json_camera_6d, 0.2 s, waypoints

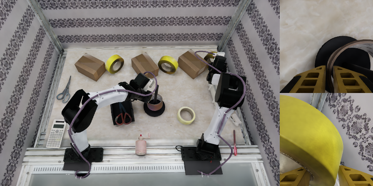R 509 -179 1106, 52 -42 74, 85 14 -51, 32. L 45 19 1000, 45 14 88, 81 35 -47, 7. Camera 961, -1 -49 -87
{"right": {"position": [0.509, -0.179, 1.106], "rotation": [-0.114, -0.896, -0.430, 0.847, 0.139, -0.513], "gripper": 0.032}, "left": {"position": [0.045, 0.019, 1.000], "rotation": [0.372, -0.927, -0.045, 0.810, 0.349, -0.471], "gripper": 0.007}}

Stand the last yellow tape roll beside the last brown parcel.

{"right": {"position": [0.509, -0.176, 1.109], "rotation": [-0.108, -0.902, -0.419, 0.847, 0.137, -0.514], "gripper": 0.000}, "left": {"position": [0.043, 0.031, 1.015], "rotation": [0.385, -0.922, -0.034, 0.801, 0.353, -0.483], "gripper": 0.000}}
